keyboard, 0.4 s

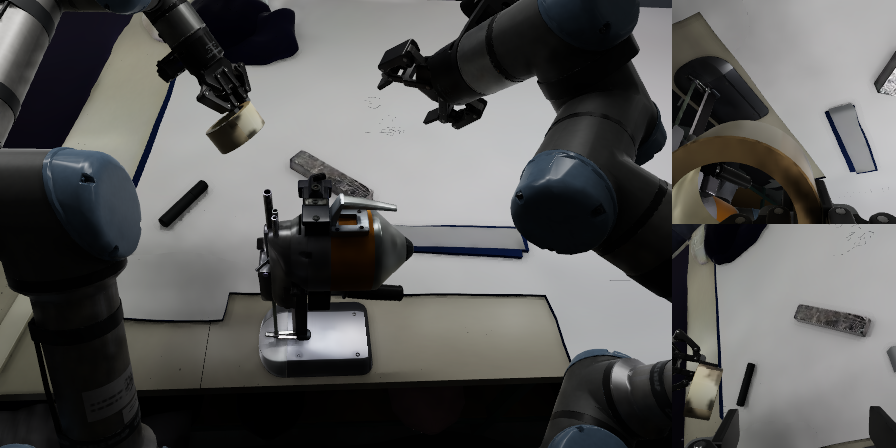R 121 380 570, -37 73 58, 83 54 -15, 88. L -150 530 724, 57 77 -27, 41 1 91, 19. Camera 896, 4 76 65, 100 -5 0

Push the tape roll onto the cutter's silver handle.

R> a35 r11 w6 i1 e1 j4 L> d86 r49 s14 k6 q10 l4 x19
